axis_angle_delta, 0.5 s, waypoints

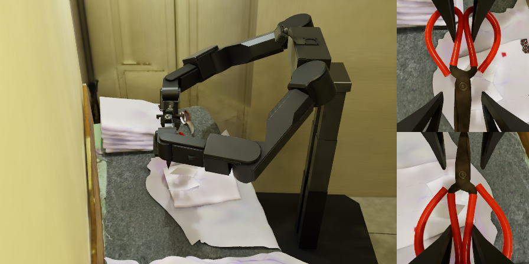R 596 153 151, -4 61 -79, 100 6 -1, 25. L 592 248 164, 4 -57 -82, -100 -6 0, 49. Base. Camera 431 1638 1251, 3 -81 -58, -100 -4 0

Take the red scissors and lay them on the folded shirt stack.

right position: 0.0 -0.5 0.0; rotation: 0.46 -0.35 -0.82 1.0; gripper: 0.0
left position: -0.4 2.7 4.6; rotation: -0.39 -0.31 -0.87 2.6; gripper: 5.0
base: 0.0 0.0 -0.1
